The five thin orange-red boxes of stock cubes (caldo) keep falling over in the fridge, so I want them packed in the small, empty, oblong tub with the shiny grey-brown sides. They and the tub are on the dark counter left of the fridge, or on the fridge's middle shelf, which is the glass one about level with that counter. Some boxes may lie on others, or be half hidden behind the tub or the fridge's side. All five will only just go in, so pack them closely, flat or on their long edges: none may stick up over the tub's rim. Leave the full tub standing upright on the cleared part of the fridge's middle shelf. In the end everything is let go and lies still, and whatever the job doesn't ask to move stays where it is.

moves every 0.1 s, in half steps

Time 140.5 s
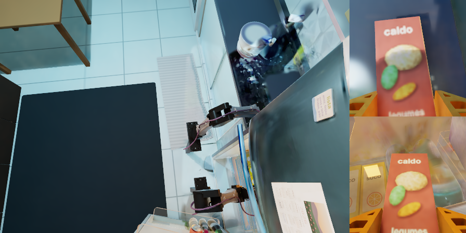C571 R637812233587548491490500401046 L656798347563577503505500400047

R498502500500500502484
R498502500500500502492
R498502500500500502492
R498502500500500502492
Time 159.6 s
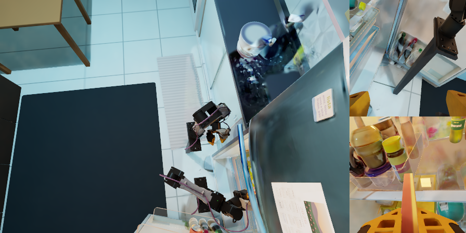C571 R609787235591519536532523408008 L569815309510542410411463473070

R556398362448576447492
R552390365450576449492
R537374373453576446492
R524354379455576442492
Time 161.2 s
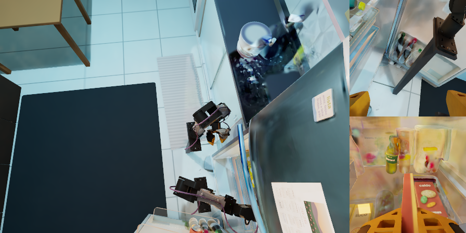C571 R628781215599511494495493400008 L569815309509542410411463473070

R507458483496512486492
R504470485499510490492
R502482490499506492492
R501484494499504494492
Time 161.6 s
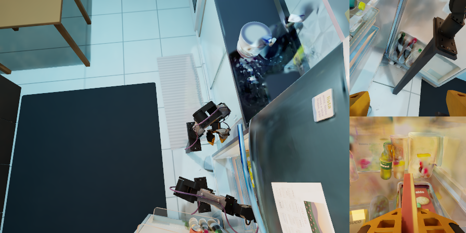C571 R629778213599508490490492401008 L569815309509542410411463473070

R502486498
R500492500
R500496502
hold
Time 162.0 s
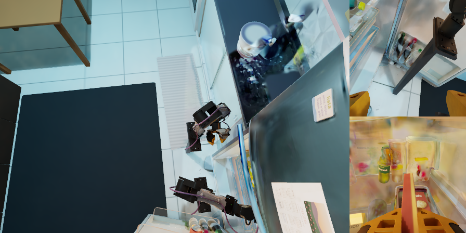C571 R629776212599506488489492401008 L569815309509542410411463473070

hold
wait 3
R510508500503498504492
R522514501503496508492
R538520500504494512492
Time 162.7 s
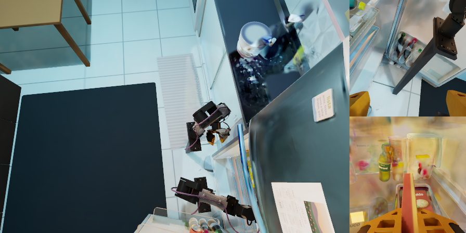C571 R631778212599509489490493401008 L569815309509542410411463473070

R547522501504492514492
R553528502504492516492
R555534504507492517492
R553544504507492521492
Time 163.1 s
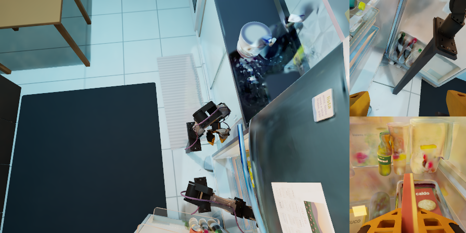C571 R640783212598518492493495400008 L569815309509542410411463473070

R551554504508492523492
R541560504508494527492
R531570505511494531492
R521556505508496525492
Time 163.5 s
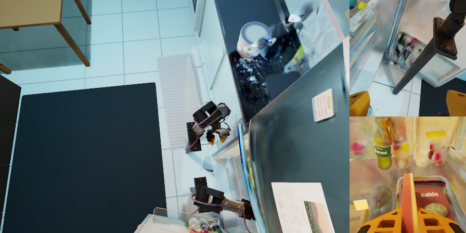C571 R648789211596528495495498400008 L569815309509542410411463473070

R516542502507496519492
R514530500504498514492
R514522498503498510492
R508520499503498510492
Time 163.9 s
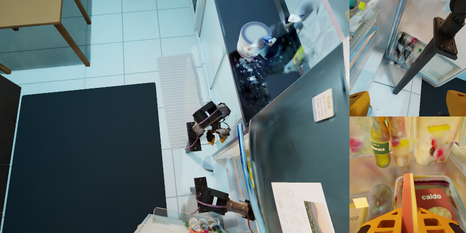C571 R651791211595531495496499400008 L569815309510542410411463473070

R502520502503498510492
R498518502501498508492
R496520503503498508492
R496522503503498510492
R496522503503498510492
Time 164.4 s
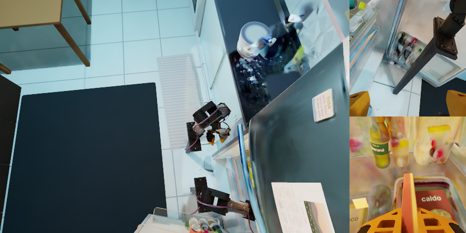C571 R651791211595531495496499400008 L569815309510542410411463473070

R496520503503498508492
R496516503501498506492
R496510503
R498506502
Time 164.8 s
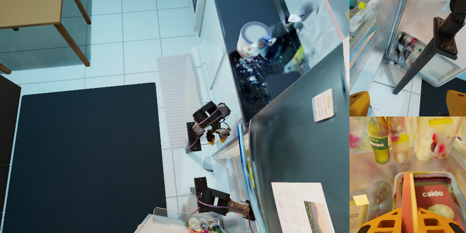C571 R651793211594533496496499400008 L569815309510542410411463473070

R498504502
hold
hold
hold
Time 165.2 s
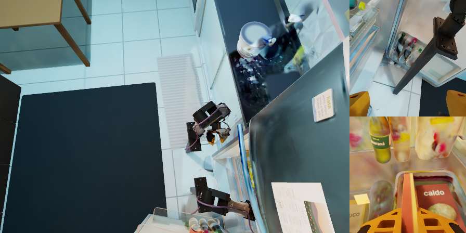C571 R651793211594534497496500400008 L569815309510542410411463473070

hold
R500502500500500500518
R500502500500500500518
R500502500500500500514
hold
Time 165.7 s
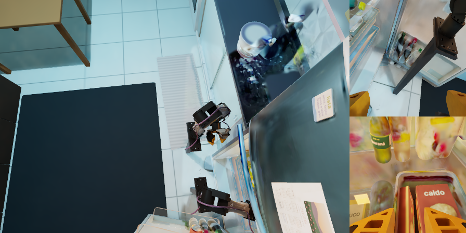C571 R651793211594534497497500400024 L569815309510542410411463473070

hold
hold
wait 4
R480486515505492495500
R462472530510482488500
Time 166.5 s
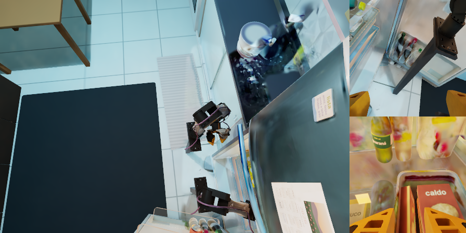C571 R651794211594534498497500400024 L569815309510542410411463473070

R415462527515478481500
R376450513516480475500
R347472505528484482500
R339504516537482492500
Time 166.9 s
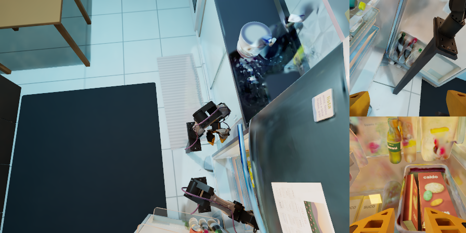C571 R632787211597522506504507400024 L569815309510542410411463473070

R340556522552490510500
R342594526566500524500
R382556496550520523500
R418506466529536520500
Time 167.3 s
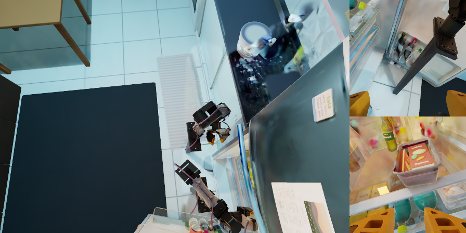C571 R611793208597523502497523403024 L569815309510542410411463473070

R489448467503530522500
R540408470487520524500
R584396479473516522500
R602408477467522521500
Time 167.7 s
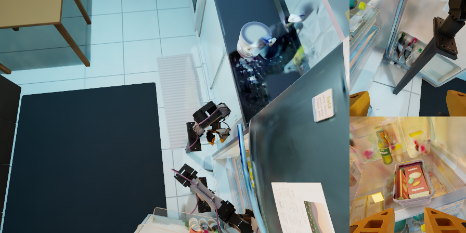C571 R618775206596528495491515402024 L569815309510542410411463473070

R585476501470518527500
R566524520474514530500
R499602508484520541500
R448642490491526548500
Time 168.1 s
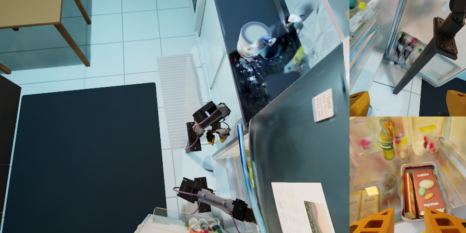C571 R629779212591541493490505401024 L569815309510542410411463473070

R433628482495524545500
R441594495496516541500
R470526503495508519500
R489492506497504505500
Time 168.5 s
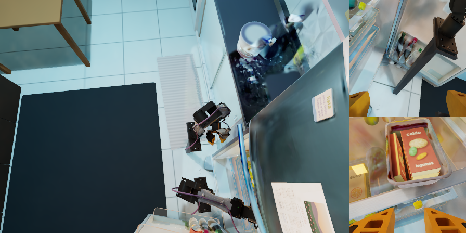C571 R623793211582556487483502401024 L569815309510542410411463473070

R494484503
R494482499
R493482497
R493482497496504499500
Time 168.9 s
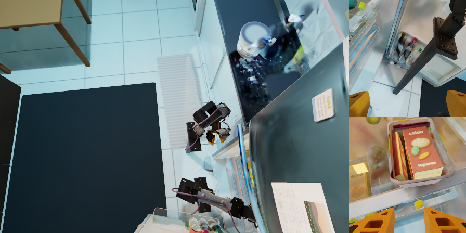C571 R623793212582556488484502401024 L569815309510542410411463473070

R493482497496504499500
R493484497
R493490497
R496498499
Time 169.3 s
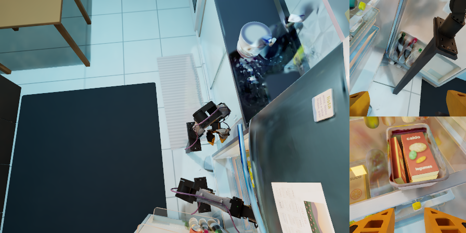C571 R623791211582555485482500402024 L569815309510542410411463473070

R496502501
hold
hold
hold
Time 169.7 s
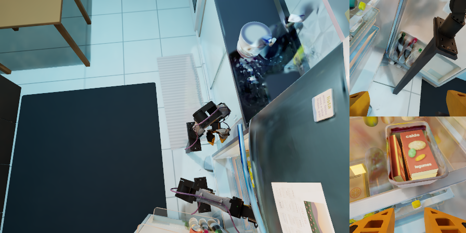C571 R622791211582555485482500402024 L569815309510542410411463473070

hold
hold
hold
hold
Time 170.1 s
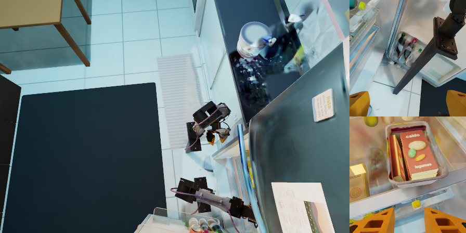C571 R622791211582555485482500402024 L569815309510542410411463473070

hold
hold
hold
hold
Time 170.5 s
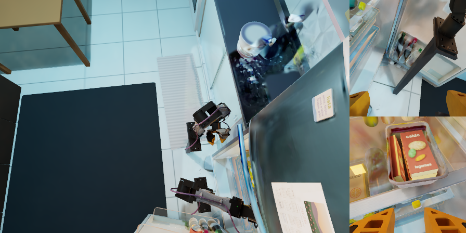C571 R622791211582555485482500402024 L569815309510542410411463473070

hold
hold
hold
hold
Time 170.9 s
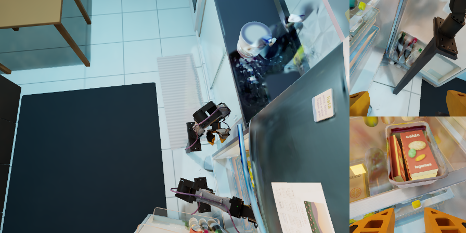C571 R622791211582555485482500402024 L569815309510542410411463473070

done
